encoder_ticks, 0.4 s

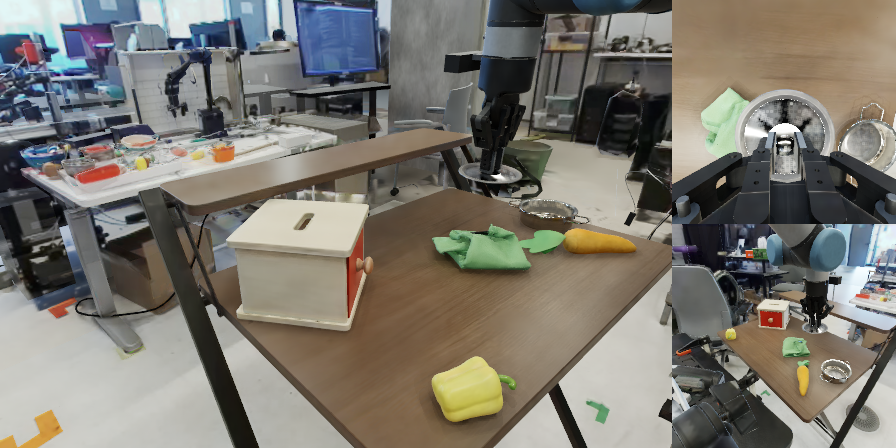R joints -198 -53 94 -135 -90 -19, 678 -78 143, 7 -2 -100, 1 -100 2, 16. Camera 354 556 322, 69 -61 -39, -68 -73 -4
-204,1446,3118,510,1029,1836,16

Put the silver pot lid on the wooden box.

-90,1457,3033,600,1024,1836,0
